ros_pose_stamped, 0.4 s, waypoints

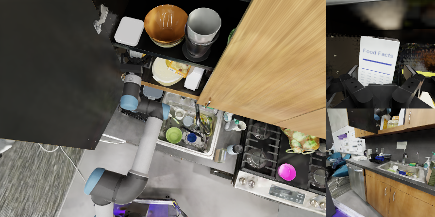R 926 108 917, 100 10 -1, 10 -100 0, 85. Camera 444 -122 1686, 26 6 -96, 20 -98 -1
pose: {position: {x: 0.9258, y: 0.1079, z: 0.9175}, orientation: {x: -0.708, y: -0.035, z: -0.704, w: 0.032}}
gripper: {position: 0.0850}

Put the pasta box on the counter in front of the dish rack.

pose: {position: {x: 0.9374, y: 0.1040, z: 0.9177}, orientation: {x: -0.709, y: -0.034, z: -0.704, w: 0.030}}
